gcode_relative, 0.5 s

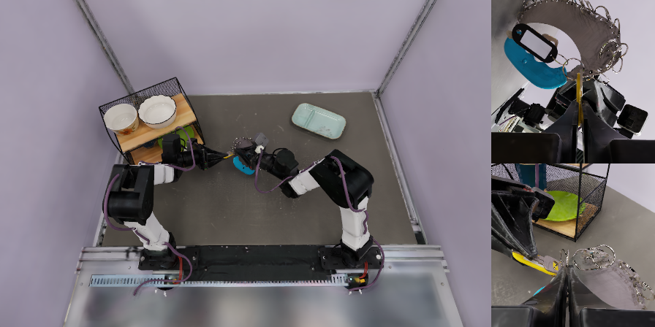R 352 68 135, 53 84 9, 84 -53 5, 2. L 336 121 128, 40 -87 -29, 55 -3 84, 4. Camera -165 16 960, 49 3 -87, 0 -100 -3

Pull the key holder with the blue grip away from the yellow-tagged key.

T1 G91 G1 X0.2 Y-0.6 Z-0.4 A-0.1 B0.1 C-0.2 S0.0
T2 G91 G1 X5.0 Y5.8 Z3.4 A-0.3 B0.0 C-0.1 S0.1
